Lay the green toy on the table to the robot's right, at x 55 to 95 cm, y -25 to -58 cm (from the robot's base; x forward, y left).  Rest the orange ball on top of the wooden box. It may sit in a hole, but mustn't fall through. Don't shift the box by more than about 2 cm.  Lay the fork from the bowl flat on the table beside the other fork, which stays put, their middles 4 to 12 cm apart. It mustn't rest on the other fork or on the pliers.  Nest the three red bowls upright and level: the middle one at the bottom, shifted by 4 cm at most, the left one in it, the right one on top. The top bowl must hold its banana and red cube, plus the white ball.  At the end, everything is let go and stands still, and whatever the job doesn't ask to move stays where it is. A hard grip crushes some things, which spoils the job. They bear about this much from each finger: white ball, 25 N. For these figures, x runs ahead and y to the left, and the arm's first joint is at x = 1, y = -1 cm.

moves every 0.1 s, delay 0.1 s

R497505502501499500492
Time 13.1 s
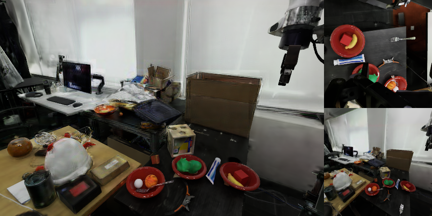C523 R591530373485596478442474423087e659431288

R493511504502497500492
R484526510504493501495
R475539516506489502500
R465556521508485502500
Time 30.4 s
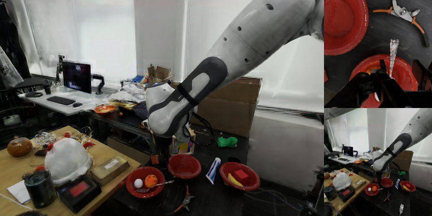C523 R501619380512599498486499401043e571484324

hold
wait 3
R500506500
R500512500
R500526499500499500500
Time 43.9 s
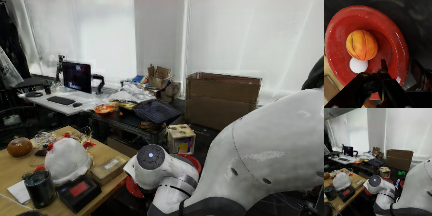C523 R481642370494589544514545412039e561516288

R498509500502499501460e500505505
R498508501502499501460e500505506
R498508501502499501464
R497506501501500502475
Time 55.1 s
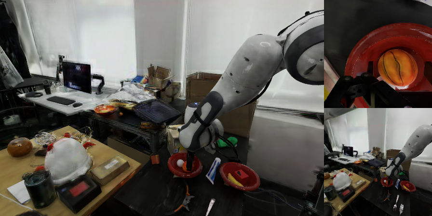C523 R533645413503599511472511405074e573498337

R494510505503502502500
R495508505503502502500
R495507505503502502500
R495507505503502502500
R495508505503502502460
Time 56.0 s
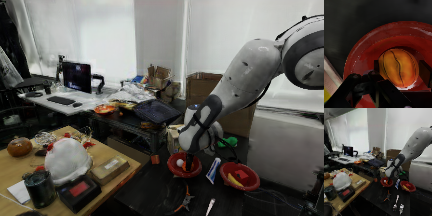C523 R532646414502599513471512405059e573500337

R499506501501501500460
R500499499
R500493497
R500473496501501501490
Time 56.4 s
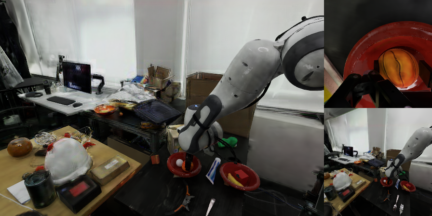C523 R532646415501599513470513406059e573500337

R500454496
R501428500501504503490
R504408503501506505490
R506400511500507506490e524419491
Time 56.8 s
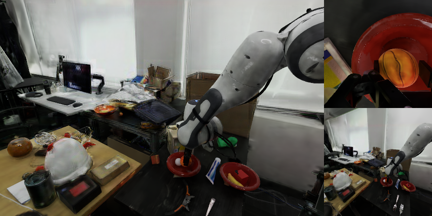C523 R528634418498599517467515407059e575492336

R509400516499508507490e529423494
R510416531499508507490
R510433544498508507490
R507456554498507506490
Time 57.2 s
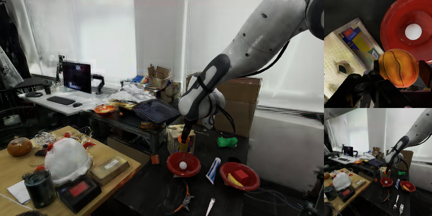C523 R527611428490597521459516410059e579479336

R503472562498506505490
R497484557498505504490
R492492551498503503490
R490499536498502502490
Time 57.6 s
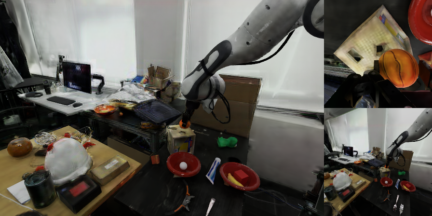C523 R530599449485596523451513414059e585479343

R490502524
R492502512
R493501504
R495499499
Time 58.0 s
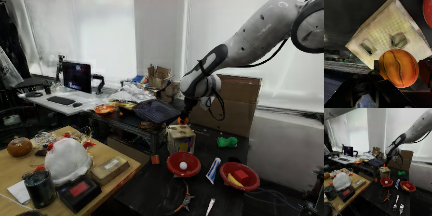C523 R528600455484596524449513415059e585484347

R497498498
R499498497
R500498497
R501498498
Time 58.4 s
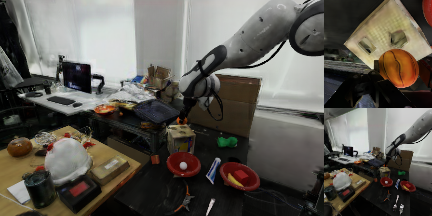C523 R527600455484596523450512414059e585485347

R502498499
R502498499
R502499499
R502499499
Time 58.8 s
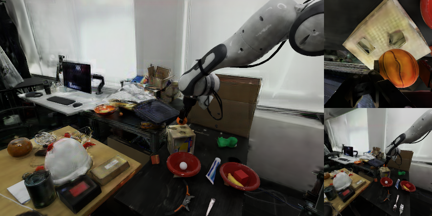C523 R527600455484596522450511414059e585485348

hold
hold
hold
hold
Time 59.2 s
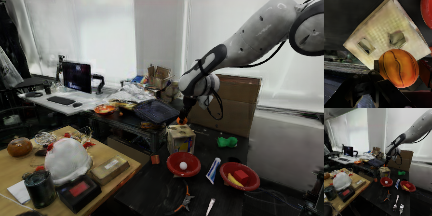C523 R527600455484596522450511414059e585485348

hold
hold
hold
hold
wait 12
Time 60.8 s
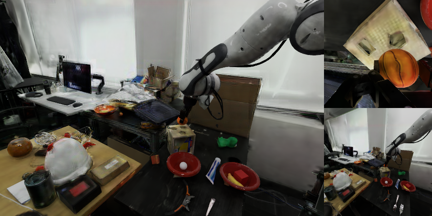C523 R527600455484596521450511414059e585485348

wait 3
R502505503
R503511505
R503523505
R502535506
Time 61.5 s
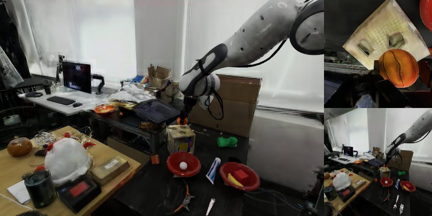C523 R528601454485597521450511414059e585485348

R500538506
R496537508
R492530511503500503490
R490524513503500504490
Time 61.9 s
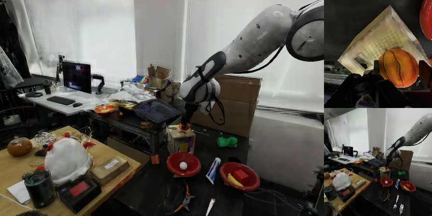C523 R531609453487597519450511414059e585488348

R491517512503500504490
R492512510502500504490
R492508510502500504490
R492506510502500504490
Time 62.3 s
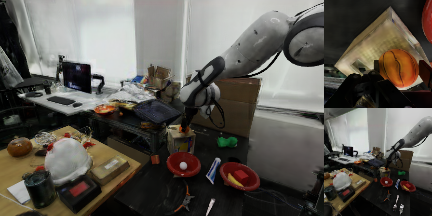C523 R531613453488597520450511414059e585491349

R492506510502500504521
R492506509502500504521
R492506509502500504521
R492506509502500504513
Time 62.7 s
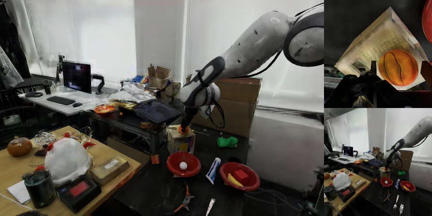C523 R531612453487597520450511414071e585491349

R494501507502499504500
R497495504502499502500
R501478497
R504463490
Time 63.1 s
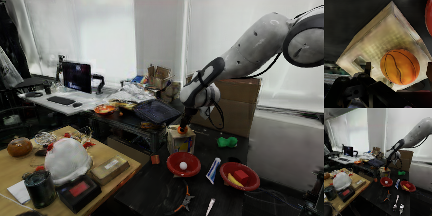C523 R530612455484596522449511415080e585490349

R504460473
R507462457
R506478435499501498500
R505494419500502498500
